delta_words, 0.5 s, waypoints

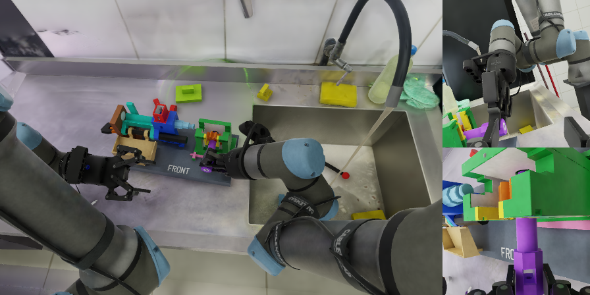R -62 681 318, -65 70 30, 69 71 -14, 29. L -203 636 269, 98 -5 -17, -15 27 -95, 67. Camera 1020, -4 88 48, 100 4 0

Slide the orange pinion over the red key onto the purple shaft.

R down 1 away 5 tipaway 0 close 29 L right 0 close 1
